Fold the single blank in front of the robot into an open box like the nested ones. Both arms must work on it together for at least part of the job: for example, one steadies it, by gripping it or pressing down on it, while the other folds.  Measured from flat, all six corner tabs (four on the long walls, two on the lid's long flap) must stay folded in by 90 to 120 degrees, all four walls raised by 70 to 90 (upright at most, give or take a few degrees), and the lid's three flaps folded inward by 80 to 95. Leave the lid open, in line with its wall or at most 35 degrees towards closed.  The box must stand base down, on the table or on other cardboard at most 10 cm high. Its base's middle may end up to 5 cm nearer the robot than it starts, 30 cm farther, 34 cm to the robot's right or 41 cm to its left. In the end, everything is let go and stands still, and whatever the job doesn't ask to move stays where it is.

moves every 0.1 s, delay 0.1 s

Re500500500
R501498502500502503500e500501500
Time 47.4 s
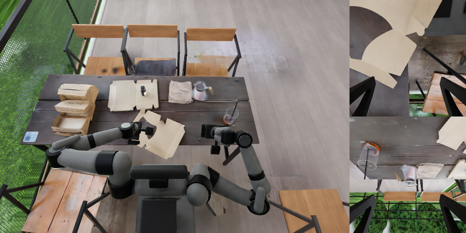C562 R553726351502582558400501503089e592719262 L447770356502600501497501400089e390684302

R501496504500503506500e500502501 L500498501
R500495507500504509500e500503503
R500491510501505512500e500504504
R501489512501506515500e500504504
R501486514500507517500e500505505
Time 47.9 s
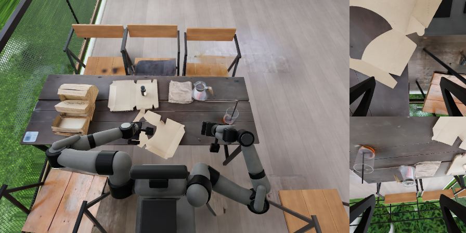C562 R553725354495582557401490507089e592720263 L447770356502600501497501400089e390684302

R502484516500507520500e501506507
R503482518501508521500e500507508
R504480520501509524500e500508508
R504479522500509526500e500508510
R506476525500509528500e500508513
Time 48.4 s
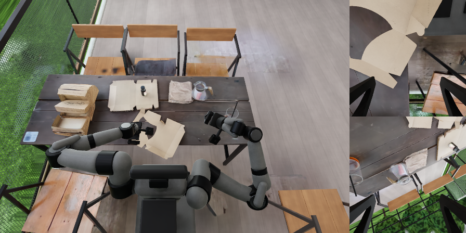C562 R553719363473577557413455519089e592723267 L447770356502600501497501400089e390684302

R507475527500509529500e500509514
R509474528499509530500e499509516
R510474530498509531500e499509518
R511474532498509532500e499508519
R511476534497509532500e498508521
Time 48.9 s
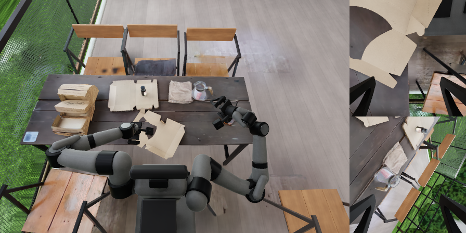C562 R556709377446559560450420533089e592727275 L447770356502600501497501400089e390684302

R510479537495508532500e497507523
R508482538494507533500e497506525
R506485540492506532500e496504526
R502490542490505531500e495503528
R496493543489505530500e494502530
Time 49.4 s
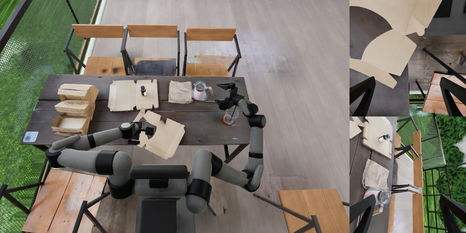C562 R558703396427531561503413549089e590730287 L447770356502600501497501400089e390684302

R489497543487504528500e492500530
R482503542485502526500e491498531
R474507541483501523500e491495532
R465510539481500520500e490492533
R457514535480498517500e488490533
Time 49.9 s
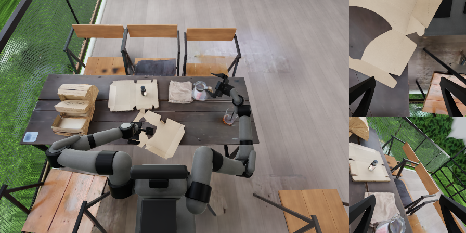C562 R548708417420514558540441570089e586729302 L447770356502600501497501400089e390684302

R450519530479498514500e487488532
R444523524478497510500e486486531
R440526516478496506500e485484530
R439528509478496502500e485482528
R438532501478496498500e484480527
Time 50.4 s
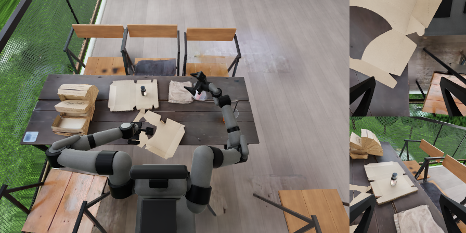C562 R519723428414521546543482589089e580722317 L447770356502600501497501400089e390684302

R441535493478495494500e483479525
R446537486479495491500e483478523
R454539481481496488500e483477520
R462541476483496485500e483477518
R473541473484497483500e484477516
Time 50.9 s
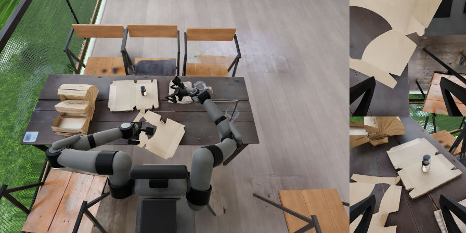C562 R492746420416549525535511593089e572712328 L447770356502600501497501400089e390684302

R483539472486498481500e484477514
R492537472488498480500e484477512
R501535473489498479500e484478511
R510532475490498479500e485479509
R516527478493499479500e486479507
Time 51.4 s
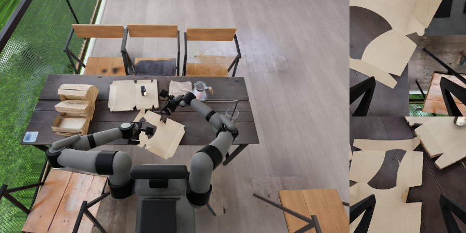C562 R486768404439579506536522591089e564702334 L447770356502600501497501400089e390684302

R521523481494500479500e487480506
R524519483495500480500e488482505
R526515487497500482500e489484503
R526511489498500483500e491486502
R525508492498501485500e492488502
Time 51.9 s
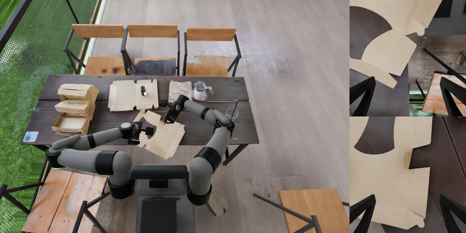C562 R498780393469595497541517590089e558693336 L447770356502600501497501400089e390684302

R522505494499501488500e492489502
R519503495499501490500e494491501
R514501497499501492500e496494501
R508499500500500495500e497497501
R504500500e498498500
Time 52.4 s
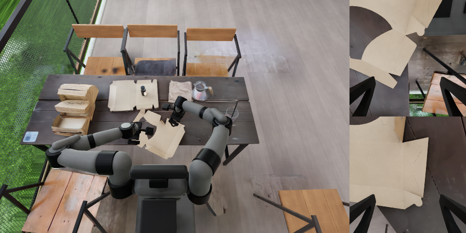C562 R507782390486599495544511589089e556689337 L447770356502600501497501400089e390684302

R503500500
hold
hold
hold
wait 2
R498514504500501500471 L510508507499504495460
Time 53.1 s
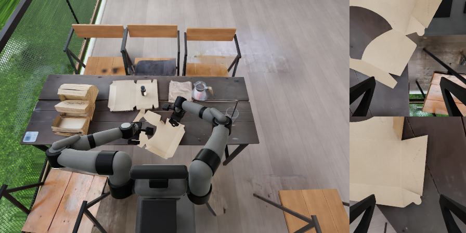C562 R507782390487599495544510589089e555689337 L447770356502600501497501400089e390685303

R495529507500501500471 L519515514497508489460
R494525503499500501483 L514513511497506492460
R490526501 L515514508496506492460
R490530507 L521516512496508489462e506512513
R492524503 L514513510497505492478e505507511
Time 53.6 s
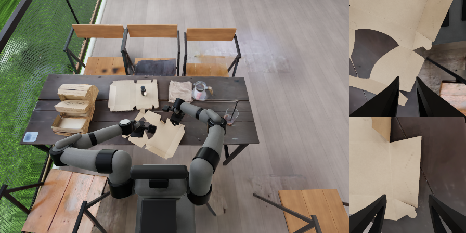C562 R508792394490599496546508589058e551695339 L454775362515599497485499401012e390689306

R491512495 L516513509497506492500
R495502497 L523514514497509488500
R495499500 L525518519496510486500
R496499500 L526522513494510486500
R496499500 L526521513495510486500
